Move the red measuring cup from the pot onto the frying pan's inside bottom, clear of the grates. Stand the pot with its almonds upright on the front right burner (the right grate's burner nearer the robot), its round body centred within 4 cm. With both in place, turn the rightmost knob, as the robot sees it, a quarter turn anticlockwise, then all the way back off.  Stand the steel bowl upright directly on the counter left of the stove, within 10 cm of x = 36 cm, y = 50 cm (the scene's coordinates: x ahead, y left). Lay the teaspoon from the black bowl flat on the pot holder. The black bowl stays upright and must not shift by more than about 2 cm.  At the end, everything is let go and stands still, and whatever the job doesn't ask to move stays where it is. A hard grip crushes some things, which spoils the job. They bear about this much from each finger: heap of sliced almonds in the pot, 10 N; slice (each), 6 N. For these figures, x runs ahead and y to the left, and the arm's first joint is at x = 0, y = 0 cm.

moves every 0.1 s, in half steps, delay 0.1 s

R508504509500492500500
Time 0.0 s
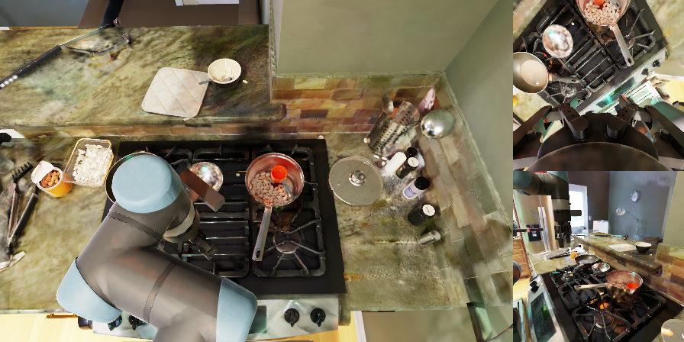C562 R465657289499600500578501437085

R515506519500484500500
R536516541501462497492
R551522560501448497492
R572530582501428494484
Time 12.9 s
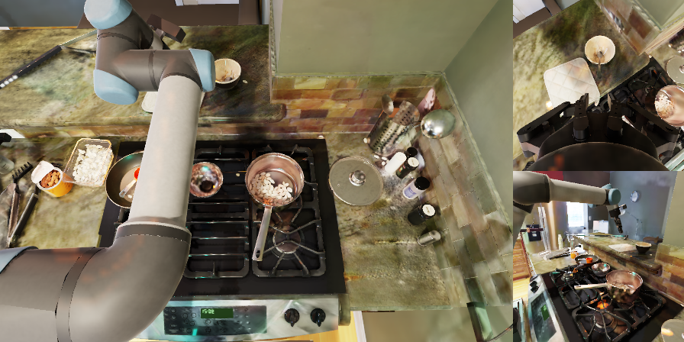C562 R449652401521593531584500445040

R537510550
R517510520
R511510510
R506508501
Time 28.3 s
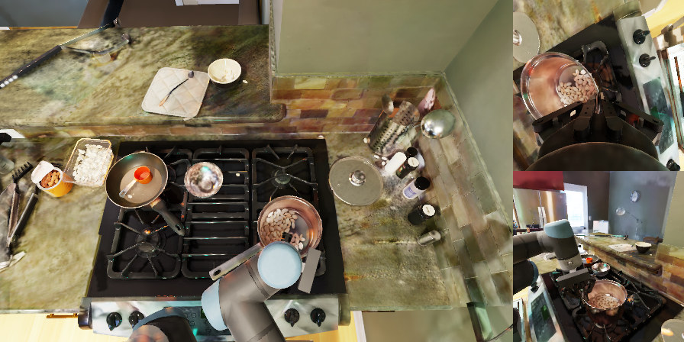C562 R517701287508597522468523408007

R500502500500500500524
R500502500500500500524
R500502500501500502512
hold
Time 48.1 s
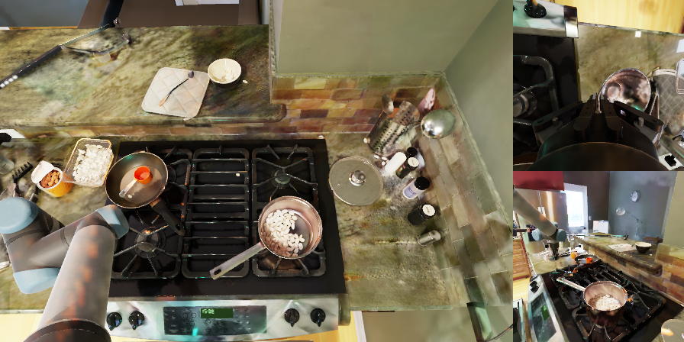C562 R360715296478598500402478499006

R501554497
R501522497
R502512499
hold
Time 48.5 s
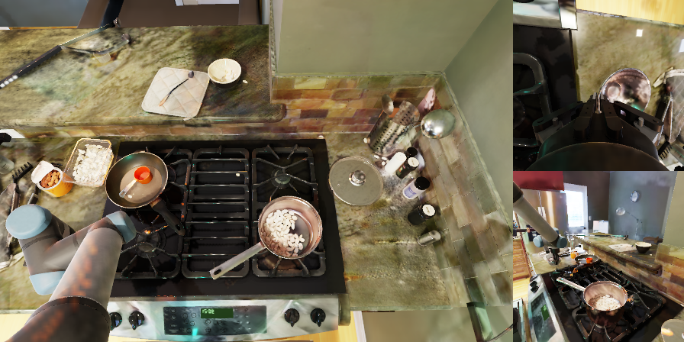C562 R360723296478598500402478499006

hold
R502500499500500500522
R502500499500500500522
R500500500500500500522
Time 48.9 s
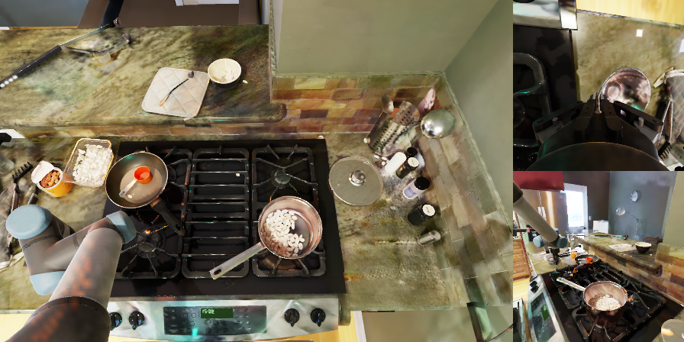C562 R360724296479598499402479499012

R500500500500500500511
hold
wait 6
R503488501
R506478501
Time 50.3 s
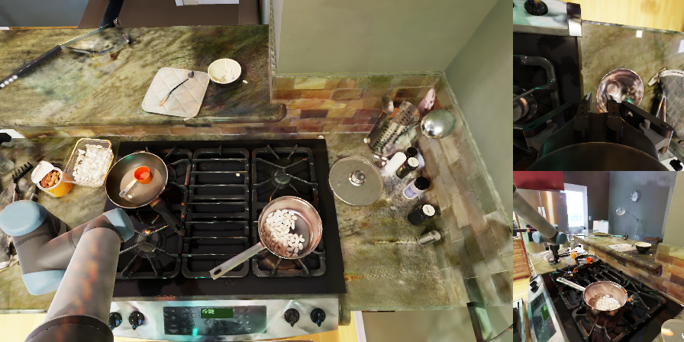C562 R363714296479598499402479499028

R559396502
R552412502
R533442503
R524458504
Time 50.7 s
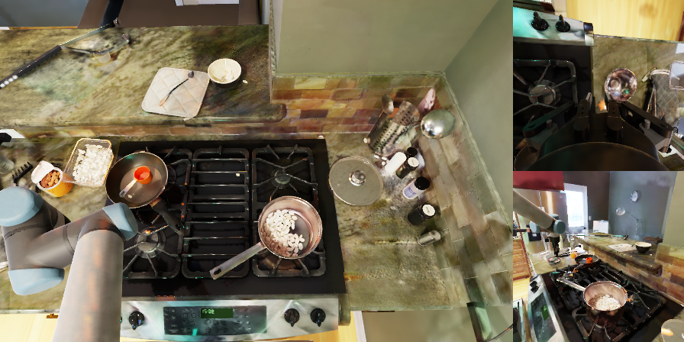C562 R373697296479598499402479499028

R509482503
R504490502
hold
hold
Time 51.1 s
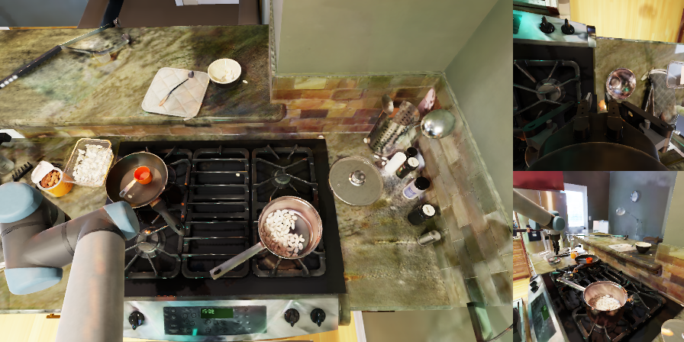C562 R375694296479598499402479499028

hold
hold
hold
hold
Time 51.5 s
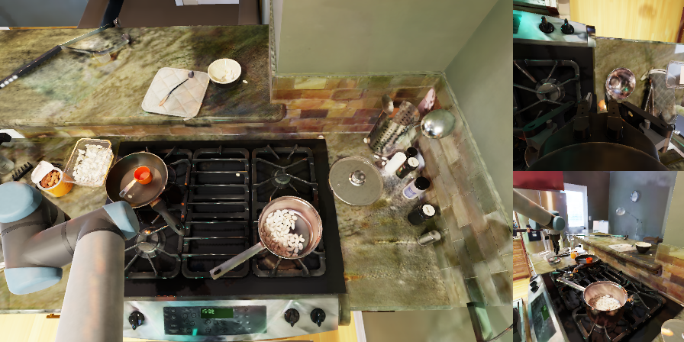C562 R375694296479598499402479499028

hold
hold
hold
hold
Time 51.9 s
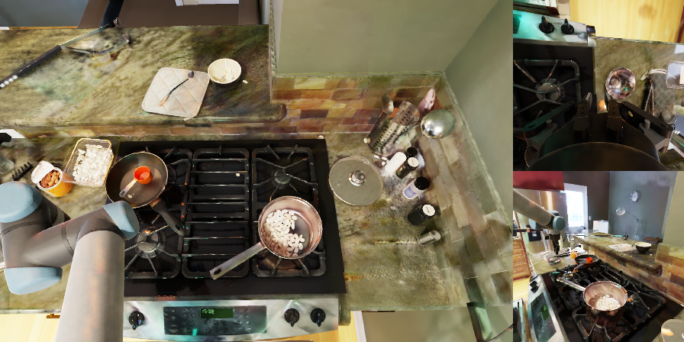C562 R375694296479598499402479499028

hold
hold
hold
hold
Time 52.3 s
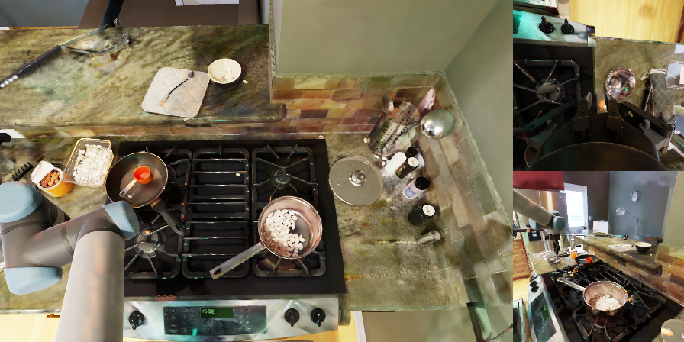C562 R375694296479598499402479499028

done
